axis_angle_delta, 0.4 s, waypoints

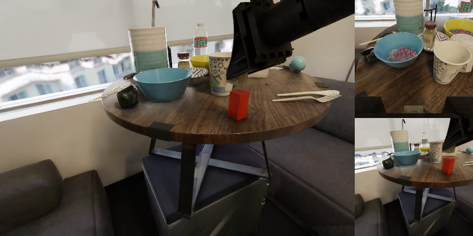R 424 203 98, 89 -6 -45, -8 -100 -3, 26. Camera 207 493 189, 74 -48 -47, -57 -82 -6

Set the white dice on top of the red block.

position: -0.4 -0.7 -1.8; rotation: -0.66 0.72 -0.21 2.5; gripper: 0.0
